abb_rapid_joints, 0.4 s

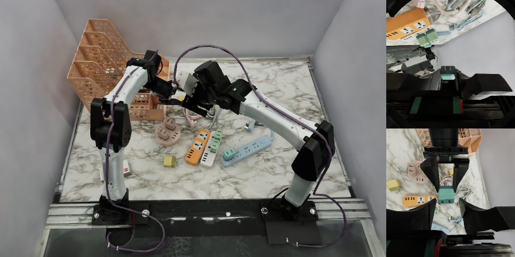R joints 46 101 96 -38 2 -31, 351 18 227, 53 50 -68, 84 -37 39, 63. L joints -15 121 107 -66 56 -75, 373 50 198, -12 -81 -57, 85 -38 37, 41. Camera -180 46 948, 50 -1 -87, -2 -100 0
T_ROB_R: MoveAbsJ [45.9,101.2,95.7,-38.0,2.3,-30.9], vmax, fine, tool0;
T_ROB_R: g_MoveTo 63.2;
T_ROB_L: MoveAbsJ [-14.7,121.4,107.0,-65.8,55.6,-74.9], vmax, fine, tool0;
T_ROB_L: g_MoveTo 40.9;

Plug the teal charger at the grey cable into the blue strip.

T_ROB_R: MoveAbsJ [46.2,102.4,96.1,-37.5,2.3,-30.5], vmax, fine, tool0;
T_ROB_R: g_MoveTo 64.4;
T_ROB_L: g_MoveTo 0.0;
